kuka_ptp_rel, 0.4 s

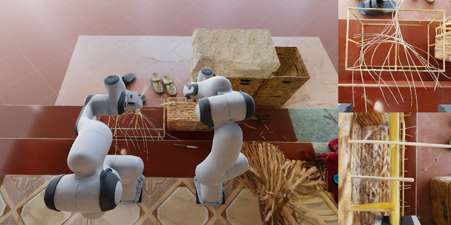R joints 19 18 -14 -131 8 147 -47, 528 -210 261, -2 0 -100, 100 1 -2, 7. L joints 0 -39 1 -159 -1 120 45, 329 250 447, 1 -2 -100, 1 -100 2, 78. Camera -181 -9 1385, 47 1 -88, 1 -100 -1

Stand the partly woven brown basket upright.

R: PTP_REL {A1 0.57, A2 0.02, A3 -0.55, A4 -0.03, A5 0.22, A6 0.06, A7 -0.46}
R: GRIP(0.0)
